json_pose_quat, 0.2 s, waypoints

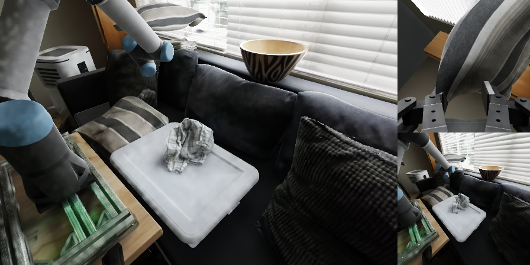R 537 -629 232, 81 -40 43, 21 -49 -85, 36. Camera -546 -40 441, 59 -53 -61, -70 -71 -6
{"arm": {"position": [0.537, -0.629, 0.232], "rotation": [0.316, -0.356, 0.396, -0.786], "gripper": 0.036}}

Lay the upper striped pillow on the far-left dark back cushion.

{"arm": {"position": [0.539, -0.648, 0.192], "rotation": [0.317, -0.361, 0.389, -0.786], "gripper": 0.000}}
